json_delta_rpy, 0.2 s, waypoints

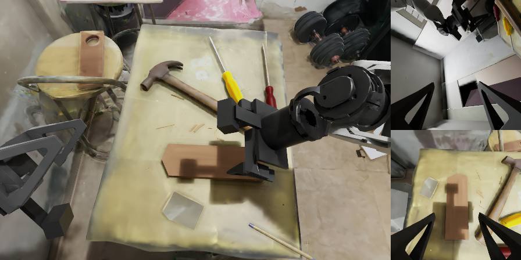R 415 -49 98, 5 56 -82, 100 -7 1, 86. L 382 185 235, 49 -84 25, 66 16 -74, 89. Camera 251 24 513, 44 -1 -90, -2 -100 0

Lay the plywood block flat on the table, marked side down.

{"done": true}
